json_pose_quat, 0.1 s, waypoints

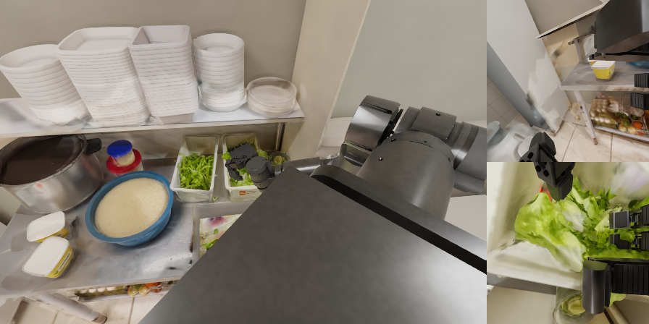R 473 -563 111, -9 -1 -100, -53 85 4, 68, tips -59 -54 144, -78 -131 143, -55 -151 141, -5 -90 64. L 437 390 193, 80 33 -50, 32 -94 -11, 129, tips -62 47 147, -94 191 126, -74 219 119, -11 105 32. Base. Head -48 48. Camera 36 -44 893, 43 -53 -73, -77 -64 1
{"right": {"position": [0.473, -0.563, 0.111], "rotation": [0.045, 0.277, -0.960, -0.006], "gripper": 0.068, "thumb": [-0.059, -0.054, 0.144], "index": [-0.078, -0.131, 0.143], "middle": [-0.055, -0.151, 0.141], "ring": [-0.005, -0.090, 0.064]}, "left": {"position": [0.437, 0.390, 0.193], "rotation": [0.128, -0.857, -0.116, -0.485], "gripper": 0.129, "thumb": [-0.062, 0.047, 0.147], "index": [-0.094, 0.191, 0.126], "middle": [-0.074, 0.219, 0.119], "ring": [-0.011, 0.105, 0.032]}, "base": [0.000, 0.000, 0.000], "head": [-0.838, 0.839]}

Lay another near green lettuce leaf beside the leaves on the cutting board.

{"right": {"position": [0.473, -0.564, 0.106], "rotation": [0.046, 0.269, -0.962, -0.010], "gripper": 0.069, "ring": [-0.006, -0.090, 0.064]}, "left": {"rotation": [0.129, -0.857, -0.116, -0.486], "index": [-0.095, 0.192, 0.126]}, "head": [-0.835, 0.837]}
